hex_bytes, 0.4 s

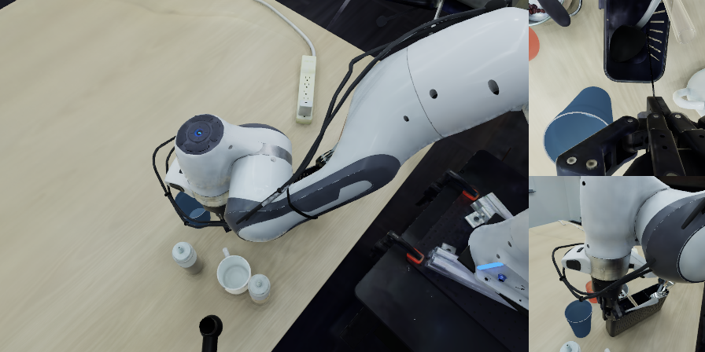R -96 750 270, 0 100 1, 42 1 -91, 3. Camera 894, 0 90 44, 100 1 0

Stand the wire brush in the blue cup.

7318204F07FD7FD7F2FFB
